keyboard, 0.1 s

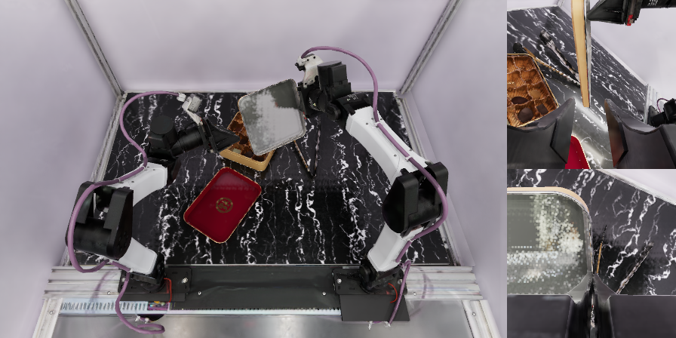R 143 696 642, -37 57 73, 89 -2 46, 2. L -62 703 538, 89 0 46, 38 -57 -73, 35. Camera 938, 0 86 52, 100 0 0

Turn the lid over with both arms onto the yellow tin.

R> x2 L> d5 w6
